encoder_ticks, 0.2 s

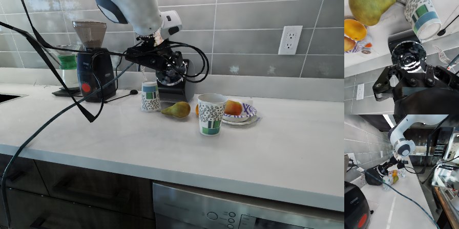R joints 23 16 -23 -118 116 172 -99, 686 -54 173, 77 6 -64, 8 98 19, 70. Camera 61 -342 275, 83 37 -42, 40 -92 -1
2307,2235,1782,703,3369,4004,916,70

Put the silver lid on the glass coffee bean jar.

2304,2234,1786,700,3349,4006,934,70
